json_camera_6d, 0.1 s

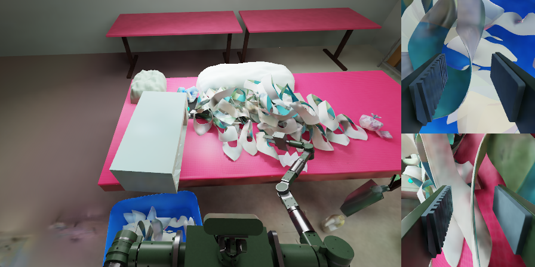R 469 36 1353, -67 -16 72, 51 60 61, 37. L -255 656 1081, -11 17 98, 94 -30 16, 40. Camera 1132, -1 -65 -76
{"right": {"position": [0.469, 0.036, 1.353], "rotation": [0.534, -0.781, 0.322, 0.512, 0.603, 0.611], "gripper": 0.037}, "left": {"position": [-0.255, 0.656, 1.081], "rotation": [-0.321, -0.938, 0.131, 0.941, -0.300, 0.158], "gripper": 0.040}}

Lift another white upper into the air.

{"right": {"position": [0.462, 0.035, 1.359], "rotation": [0.535, -0.778, 0.328, 0.509, 0.608, 0.609], "gripper": 0.029}, "left": {"position": [-0.255, 0.656, 1.081], "rotation": [-0.322, -0.938, 0.131, 0.941, -0.300, 0.159], "gripper": 0.040}}
